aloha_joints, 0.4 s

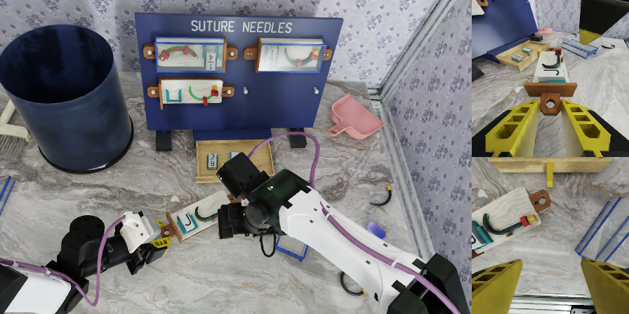R joints 38 95 72 -58 6 32, 271 -118 101, 19 0 -98, 7 -100 1, 81. L joints -30 98 17 56 31 13, 271 64 54, 45 -81 -36, -87 -49 0, 28. Camera -1 2 841, 51 -11 -85, -4 -99 11
[-0.517, 1.703, 0.296, 0.982, 0.533, 0.222, 0.30, 0.657, 1.659, 1.263, -1.020, 0.105, 0.564, 0.87]

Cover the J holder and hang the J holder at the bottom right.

[-0.510, 1.706, 0.290, 0.990, 0.535, 0.222, 0.15, 0.379, 1.533, 1.053, -0.846, 0.188, 0.665, 0.91]
